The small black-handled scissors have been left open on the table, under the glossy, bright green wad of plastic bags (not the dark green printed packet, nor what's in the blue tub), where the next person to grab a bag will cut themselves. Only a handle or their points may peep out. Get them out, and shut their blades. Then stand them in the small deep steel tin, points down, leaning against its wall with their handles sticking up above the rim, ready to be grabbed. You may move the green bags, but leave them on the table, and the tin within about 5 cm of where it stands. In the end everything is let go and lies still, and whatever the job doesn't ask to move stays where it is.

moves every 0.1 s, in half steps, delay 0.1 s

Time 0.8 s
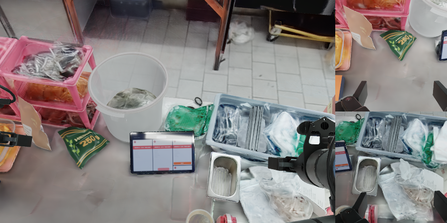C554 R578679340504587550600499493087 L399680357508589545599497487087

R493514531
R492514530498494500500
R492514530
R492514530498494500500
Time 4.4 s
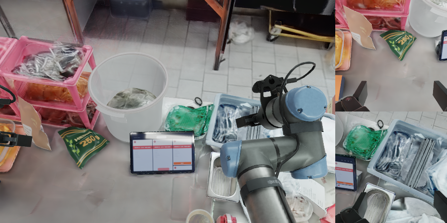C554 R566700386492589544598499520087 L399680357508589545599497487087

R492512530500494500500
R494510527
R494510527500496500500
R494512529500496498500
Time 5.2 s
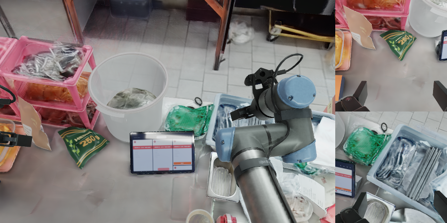C554 R564705396490590543597498526087 L399680357508589545599497487087

R493512531500494500500
R494512525
R494512527500496500500
R492512530498494500500
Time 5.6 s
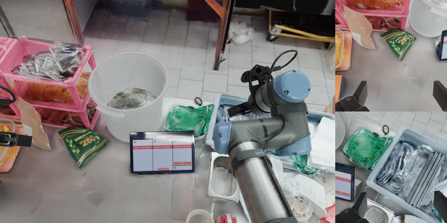C554 R562707401489590543596499528087 L399680357508589545599497487087

R493512531498494500500
R494514529500494500500
R494512529
R493512531500494500500
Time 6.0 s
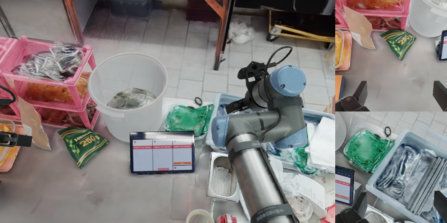C554 R561710406487590541595499532087 L399680357508589545599497487087

R493512531
R492512528498494500500
R494512527
R494512529500494500500
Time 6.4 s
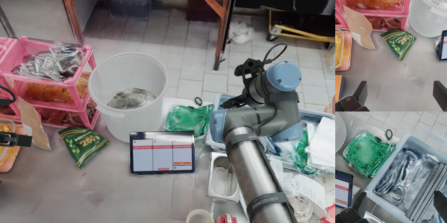C554 R559712411486590540594499535087 L399680357508589545599497487087

R495514531
R493514531500494500500
R493514531
R492514530498494500500
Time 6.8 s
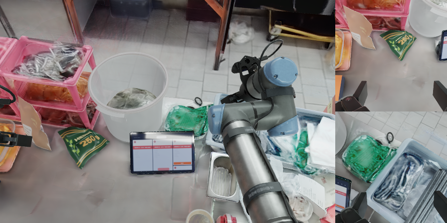C554 R558714416485590540593499538087 L399680357508589545599497487087

R492514530
R492512528498494500500
R494514527
R492514528500494500500
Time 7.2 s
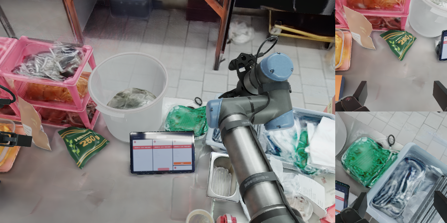C554 R557716421483591538591500540087 L399680357508589545599497487087

R492516528500494500500
R490516530500494500500
R492516530500496500500
R492518528498496500500
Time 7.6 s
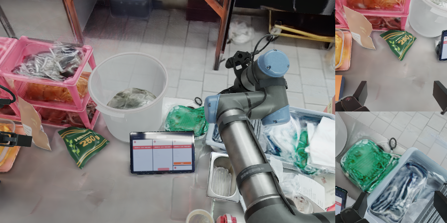C554 R556719426482591538590500543087 L399680357508589545599497487087

R490516528500494500500
R492514526
R492516526500496500500
R492516526
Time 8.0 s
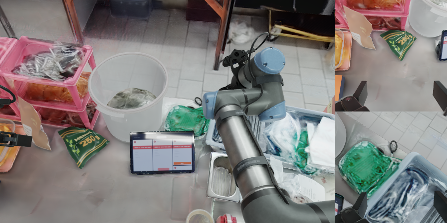C554 R554722430481591537589500545087 L399680357508589545599497487087

R490520528498496500500
R490520526
R488520528500496500500
R488518526
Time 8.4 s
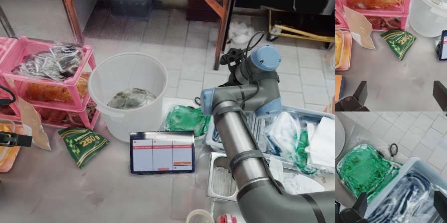C554 R552726435480591536588500547087 L399680357508589545599497487087

R490518528500496500500
R492516524
R492518524
R490520524
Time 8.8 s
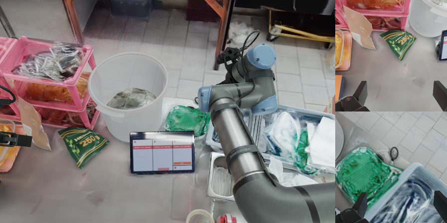C554 R551729439480591535587500549087 L399680357508589545599497487087

R488522526
R490520526
R490520526
R490520526
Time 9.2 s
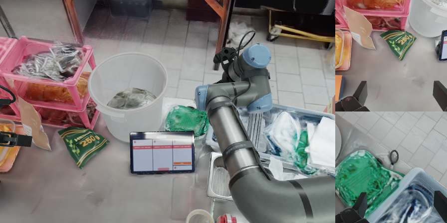C554 R549732444480591535587500549087 L399680357508589545599497487087

R488522526
R491520522
R491520522
R489520522
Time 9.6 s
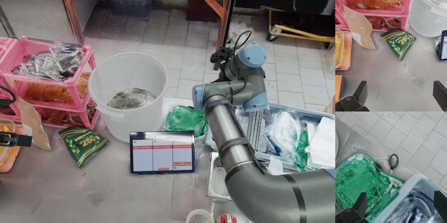C554 R547736447480591535587501549087 L399680357508589545599497487087

R488522524
R488524524
R490524524
R488524524
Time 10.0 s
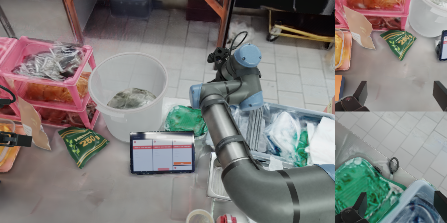C554 R545740451480591535587500549087 L399680357508589545599497487087

R489522522
R489520520
R491518520
R491518518
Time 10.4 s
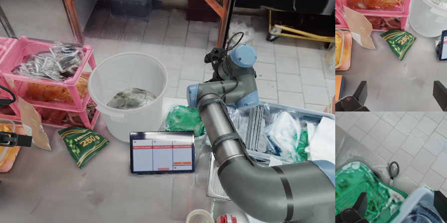C554 R543743455480591535587500549087 L399680357508589545599497487087

R493516517
R492516513
R494514513
R494514511
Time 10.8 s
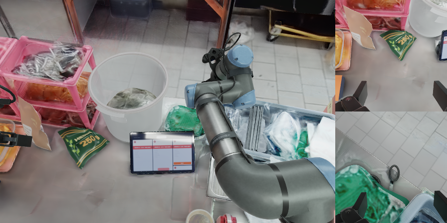C554 R542746457480591535587501549087 L399680357508589545599497487087

R496510513
R496510511
R496508511
R495510509
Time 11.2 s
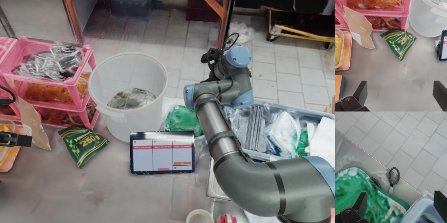C554 R541748459480591535587500549087 L399680357508589545599497487087

R495508509
R497508507
R497506507
R499506506
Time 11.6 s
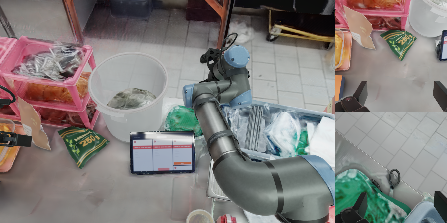C554 R540749460480591535587500549087 L399680357508589545599497487087

R499506504
R499506504
R497506505
R497506507
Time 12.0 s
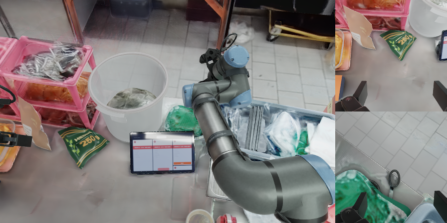C554 R540750461480591535587501549087 L399680357508589545599497487087

R497506507
R499506506
R499506504
R499504504
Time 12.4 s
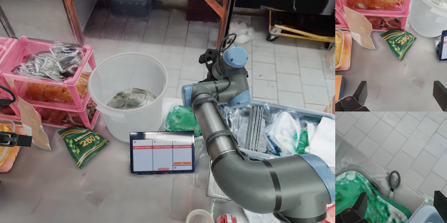C554 R540751461480591535587500549087 L399680357508589545599497487087

R497504505
R497504507
R497504505
R500504502
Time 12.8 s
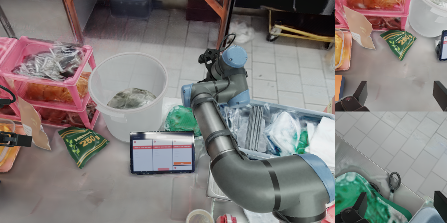C554 R539751462480591536587500549087 L399680357508589545599497487087

hold
hold
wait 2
R497512507498500498481
R494522511498500498481
